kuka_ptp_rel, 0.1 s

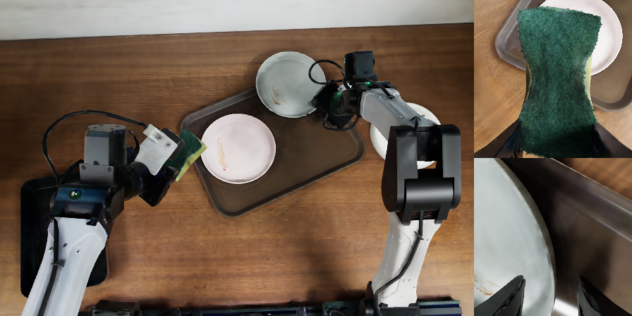R joints 0 127 86 -26 -19 49, 501 -193 25, 37 32 -87, -60 -64 -49, 36. L joints -7 68 53 -41 21 28, 295 154 190, 47 -41 -78, -65 -76 1, 43. Camera 35 22 916, 35 -1 -94, -4 -100 -1

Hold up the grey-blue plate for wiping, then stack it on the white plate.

R: GRIP(35.5)
L: GRIP(27.6)
